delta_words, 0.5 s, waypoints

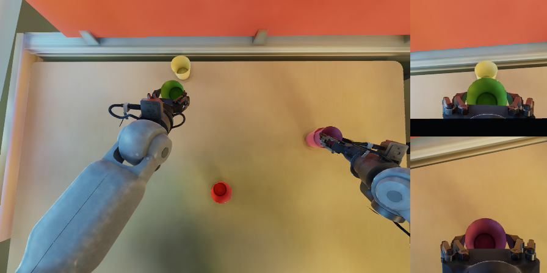R 427 677 77, 10 88 47, 97 1 -22, 76. L -108 610 215, 4 74 68, 100 2 -7, 75. Camera 808, -1 99 11, 100 1 0

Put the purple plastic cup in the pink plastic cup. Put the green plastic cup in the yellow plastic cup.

R left 38 up 2 near 37 ccw 2 close 40 L right 0 close 41
